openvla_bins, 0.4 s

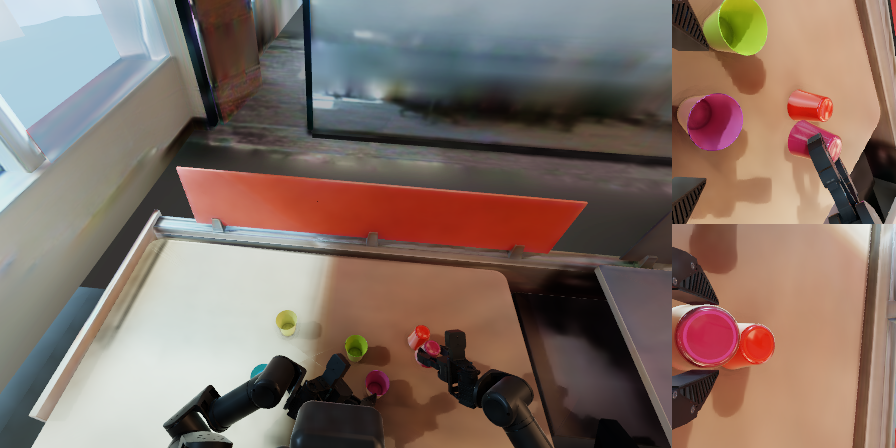R 311 417 1146, -17 2 99, 98 -6 17, 63. L 84 474 1052, 61 16 78, 63 50 -59, 108. Camera 1241, 3 -66 -75

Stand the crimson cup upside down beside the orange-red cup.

137 140 137 128 132 122 113 140 138 137 139 121 150 254
